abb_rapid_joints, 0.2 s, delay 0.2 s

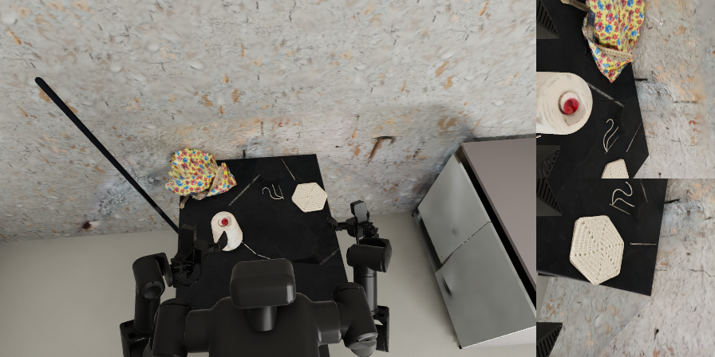R joints 5 -15 -21 -138 11 73 49, 477 -340 134, 77 23 -60, 28 -96 -1, 108. L joints 3 27 23 -153 95 85 48, 400 179 227, 80 -26 -54, -31 -95 -1, 108. Camera -164 -20 1360, 56 -2 -83, -7 -100 -2
T_ROB_R: MoveAbsJ [5.1,-14.6,-20.7,-138.1,11.1,73.4,49.1], vmax, fine, tool0;
T_ROB_R: g_MoveTo 107.8;
T_ROB_L: MoveAbsJ [2.7,27.4,22.7,-153.3,94.9,84.9,48.5], vmax, fine, tool0;
T_ROB_L: g_MoveTo 107.8;

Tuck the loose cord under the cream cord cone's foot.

T_ROB_L: MoveAbsJ [1.9,35.1,16.3,-149.8,100.0,78.7,53.0], vmax, fine, tool0;
